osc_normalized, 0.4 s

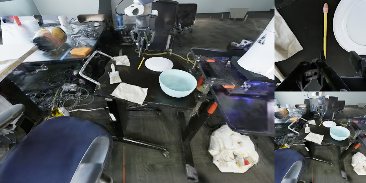R 513 -173 119, -2 -1 -100, -99 17 2, 49. Camera 461 485 386, 10 -72 -69, -99 -12 -1

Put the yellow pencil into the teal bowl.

[0.000, 0.004, 0.001, 0.001, -0.003, 0.000, -0.11]
